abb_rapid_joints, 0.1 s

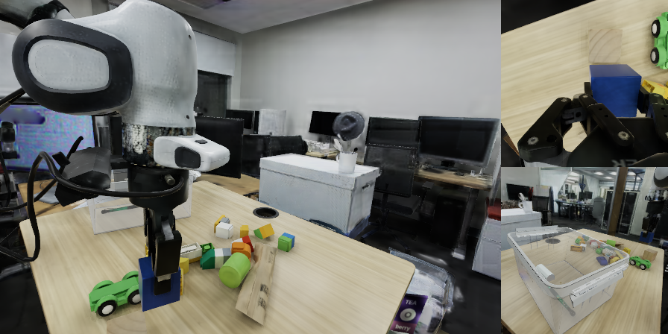R joints -16 -6 -30 -141 -4 133 -17, 320 -326 127, -5 1 -100, 41 91 -1, 52. Camera 147 -606 371, 79 57 -24, 60 -80 5
MoveAbsJ [-15.5,-6.0,-29.6,-140.9,-4.2,133.3,-17.2], vmax, fine, tool0;
g_MoveTo 51.8;

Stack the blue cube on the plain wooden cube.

MoveAbsJ [-18.5,-13.9,-30.3,-151.7,-8.7,139.5,-16.1], vmax, fine, tool0;
g_MoveTo 12.3;
